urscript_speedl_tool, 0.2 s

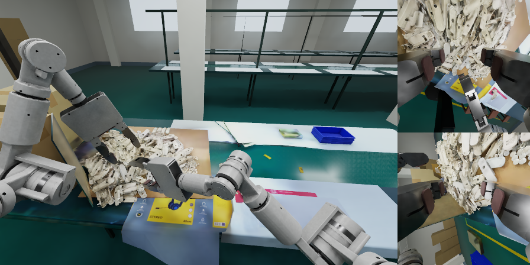R -255 547 499, -71 47 53, 37 89 -28, 101. L -333 489 573, 20 95 22, 77 -30 56, 102. Base. Camera 662, 0 55 83, 100 0 0

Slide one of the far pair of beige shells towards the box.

speedl(in_tool([0.037, 0.005, 0.018, -0.03, 0.02, 0.03]), a=5) # right
rq_move(0) # right
speedl(in_tool([0.000, 0.000, 0.000, 0.00, 0.00, 0.00]), a=5) # left
rq_move(0) # left
set_base([0.000, 0.000, 0.00])
